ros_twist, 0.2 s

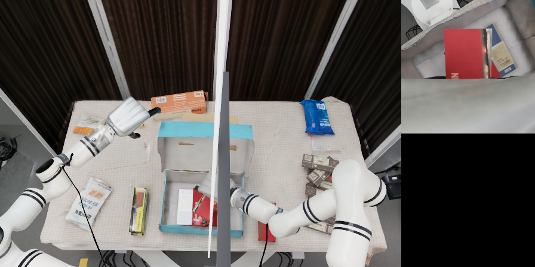R 327 2 140, -17 18 -97, 52 85 7, 57, tips -20 83 129, -34 130 145, -31 76 88, -43 78 70, -59 76 60. L 500 203 310, 27 -41 -87, 58 -65 49, 86, tips 2 73 139, 15 144 149, 19 75 87, 34 77 76, 49 78 63. Camera -33 17 1200, 49 2 -87, 3 -100 -1

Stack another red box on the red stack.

right_twist: {linear: {x: -0.026, y: -0.142, z: 0.008}, angular: {x: 0.16, y: -0.10, z: 0.13}}
right_gripper: {position: 0.032}
right_thumb: {thumb_x: 0.000, thumb_y: 0.000, thumb_z: 0.000}
right_index: {index_x: 0.000, index_y: 0.000, index_z: 0.000}
right_middle: {middle_x: 0.000, middle_y: 0.000, middle_z: 0.000}
right_ring: {ring_x: 0.000, ring_y: 0.000, ring_z: 0.000}
right_little: {little_x: 0.000, little_y: 0.000, little_z: 0.000}
left_twist: {linear: {x: 0.000, y: 0.000, z: 0.000}, angular: {x: 0.00, y: 0.00, z: 0.00}}
left_gripper: {position: 0.090}
left_thumb: {thumb_x: 0.000, thumb_y: 0.000, thumb_z: 0.000}
left_index: {index_x: 0.000, index_y: 0.000, index_z: 0.000}
left_middle: {middle_x: 0.000, middle_y: 0.000, middle_z: 0.000}
left_ring: {ring_x: 0.000, ring_y: 0.000, ring_z: 0.000}
left_little: {little_x: 0.000, little_y: 0.000, little_z: 0.000}
